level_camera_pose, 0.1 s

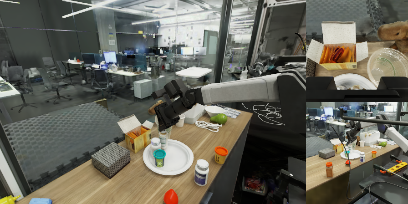R 35 357 577, -53 66 53, 71 0 71, 23. Camera 472, -1 36 93, 100 2 0
R509589394447566553571500571023

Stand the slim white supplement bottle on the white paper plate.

R509593395448567553571500570000
